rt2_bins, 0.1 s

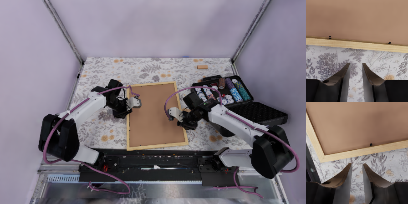R 185 -152 71, 3 38 -92, 99 -11 -1, 20. L 251 189 79, 7 -40 -92, -98 -19 1, 20. Camera -121 11 854, 51 2 -86, 0 -100 -2

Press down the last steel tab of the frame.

0 128 128 128 128 128 128 198 128 128 128 128 128 128 197
